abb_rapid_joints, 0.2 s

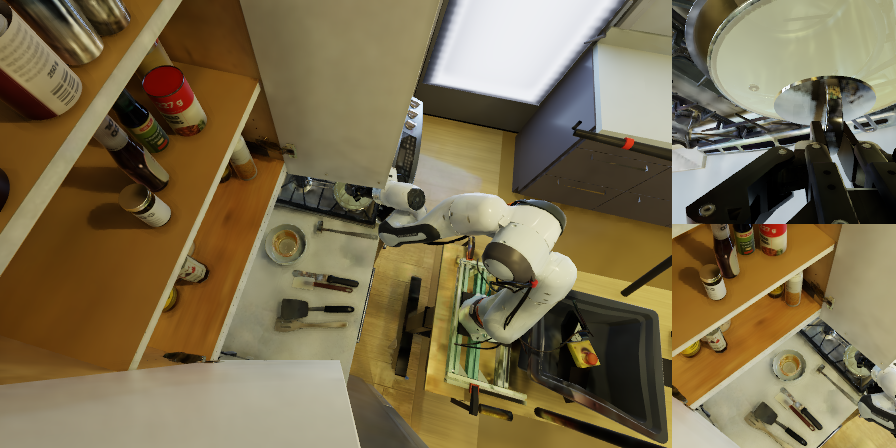R joints -35 15 5 -135 1 196 -2, 584 -349 231, 61 -37 -70, 51 86 -1, 14. Camera 506 251 1352, 9 -35 -93, -97 -25 0
MoveAbsJ [-35.4,15.2,5.0,-134.6,1.2,196.1,-2.3], vmax, fine, tool0;
g_MoveTo 14.4;

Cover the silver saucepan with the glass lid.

MoveAbsJ [-37.1,17.3,4.8,-131.6,0.8,194.5,-1.7], vmax, fine, tool0;
g_MoveTo 0.1;
